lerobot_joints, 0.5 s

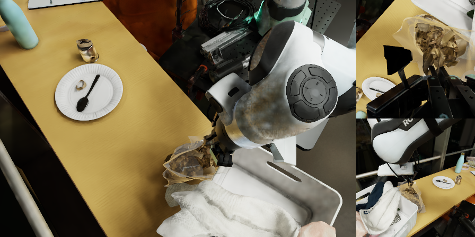R joints 55 21 -42 -107 -6 117 74, 586 109 271, -1 -33 -94, 82 53 -20, 9. Camera 851 221 919, -36 -28 -89, -61 79 0
{"j1.pos": 55.0, "j2.pos": 20.6, "j3.pos": -41.6, "j4.pos": -106.5, "j5.pos": -6.3, "j6.pos": 116.5, "j7.pos": 73.7, "grip.pos": 10}

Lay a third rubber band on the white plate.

{"j1.pos": 50.2, "j2.pos": 15.0, "j3.pos": -43.3, "j4.pos": -115.3, "j5.pos": -8.1, "j6.pos": 125.5, "j7.pos": 58.9, "grip.pos": 0}
